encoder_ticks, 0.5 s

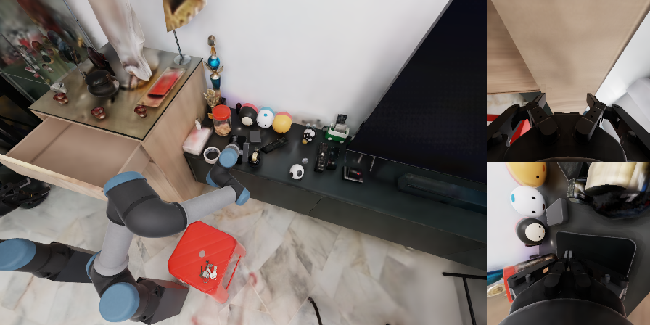R joints -208 -51 89 -169 -62 61, 817 -395 183, 73 15 -67, -66 -14 -74, 1. L joints -162 -135 146 -18 -218 87, 255 266 346, 82 -57 7, -9 0 100, 85. Camera 174 -657 1122, 50 17 -85, 32 -95 0
-316,1467,3065,125,1347,2743,1,202,517,3704,1844,-427,3040,85

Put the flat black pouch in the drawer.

-315,1472,3070,117,1346,2743,0,202,517,3704,1844,-427,3040,85
